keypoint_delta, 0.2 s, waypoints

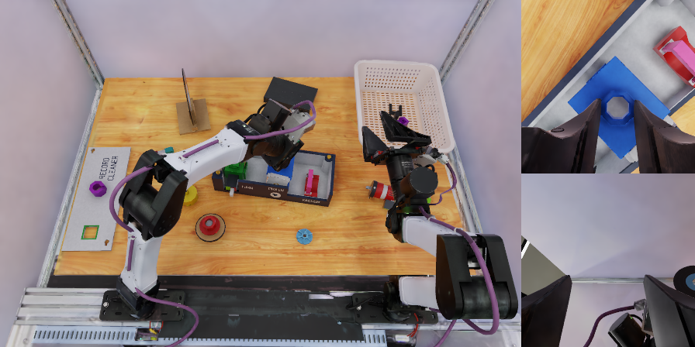R 275 704 538, -9 -18 98, -29 94 15, 71. L 62 870 544, 52 77 36, 57 0 -82, 32. Camera 974, 0 87 50, 100 0 0

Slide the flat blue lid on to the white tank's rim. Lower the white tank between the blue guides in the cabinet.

R500500500501496499499504501 L492504495496482541532482488
